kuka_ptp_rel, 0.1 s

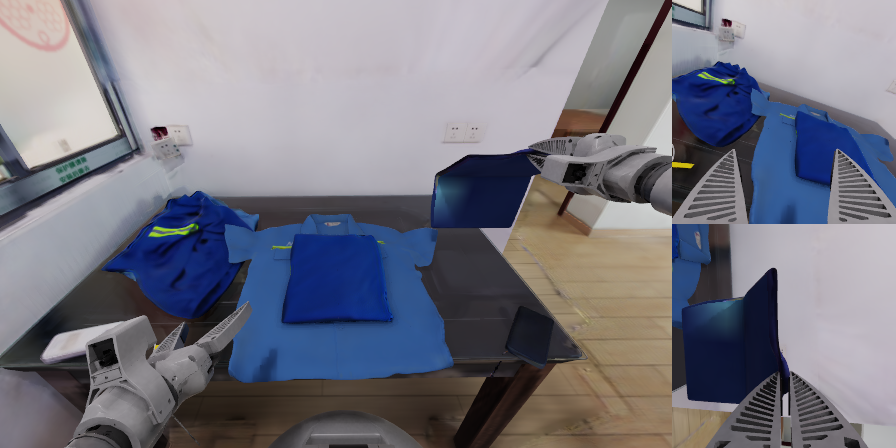R joints -97 -58 36 -134 -27 -20 32, 472 -410 428, 99 2 -14, 14 0 99, 9. L joints 141 -14 -10 -167 -19 31 -9, 216 252 197, 93 -2 -37, 10 -94 31, 119. Base. Camera -113 26 617, 84 0 -54, 0 -100 0

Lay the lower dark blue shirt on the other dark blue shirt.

R: PTP_REL {A1 2.03, A2 -1.78, A3 -4.44, A4 -2.47, A5 -0.72, A6 -4.37, A7 -1.18}
R: GRIP(0.0)
L: PTP_REL {A1 0.08, A2 0.24, A3 -0.02, A4 0.02, A5 -0.12, A6 -0.06, A7 -0.04}
